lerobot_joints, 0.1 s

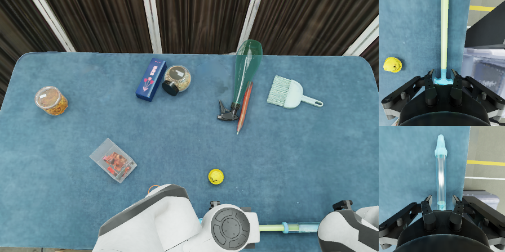R joints -17 0 -16 -167 -2 166 8, 280 -429 43, -2 1 -100, -99 -10 1, 56. L joints -32 8 -19 -154 8 162 -20, 246 -78 44, 0 -1 -100, -99 -12 0, 46. Camera 242 -3 844, 36 3 -93, 10 -100 1
{"right_j1.pos": -17.3, "right_j2.pos": -0.4, "right_j3.pos": -15.9, "right_j4.pos": -167.2, "right_j5.pos": -1.5, "right_j6.pos": 165.8, "right_j7.pos": 7.6, "right_grip.pos": 66, "left_j1.pos": -32.2, "left_j2.pos": 7.9, "left_j3.pos": -19.1, "left_j4.pos": -154.3, "left_j5.pos": 7.7, "left_j6.pos": 161.9, "left_j7.pos": -20.0, "left_grip.pos": 54}

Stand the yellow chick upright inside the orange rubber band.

{"right_j1.pos": -18.9, "right_j2.pos": -11.1, "right_j3.pos": -16.2, "right_j4.pos": -167.5, "right_j5.pos": -7.9, "right_j6.pos": 156.4, "right_j7.pos": 7.5, "right_grip.pos": 82, "left_j1.pos": -31.1, "left_j2.pos": 1.2, "left_j3.pos": -20.8, "left_j4.pos": -152.3, "left_j5.pos": 0.8, "left_j6.pos": 153.3, "left_j7.pos": -13.3, "left_grip.pos": 54}
